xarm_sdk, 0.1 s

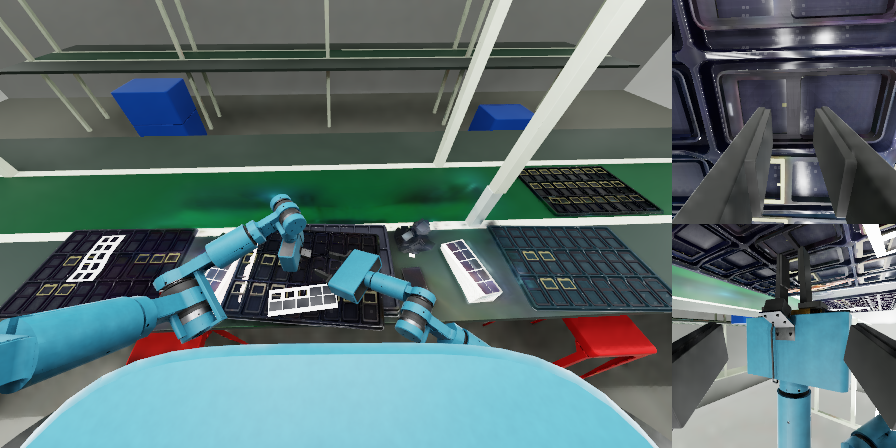R 440 28 160, 53 76 -37, -82 57 0, 67. L 503 136 59, 1 -1 -100, -100 9 -1, 23. Base. Head 0 48. Camera 63 2 770, 66 -1 -75, -1 -100 0
right.set_servo_cartesian([439.6, 28.0, 160.4, 179.6, 68.2, -125.3])
right.set_gripper_position(795)
left.set_servo_cartesian([502.6, 136.3, 58.6, -179.6, -0.7, -95.0])
left.set_gripper_position(275)
base.move(0.0, 0.0, 0.0)
head.move(0.0, 48.0)

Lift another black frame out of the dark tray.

right.set_servo_cartesian([439.7, 28.1, 160.5, 179.5, 68.1, -125.4])
right.set_gripper_position(801)
left.set_servo_cartesian([504.6, 145.3, 64.9, -179.7, -0.7, -95.4])
left.set_gripper_position(277)
base.move(-0.1, 0.1, 0.0)
head.move(0.0, 47.9)
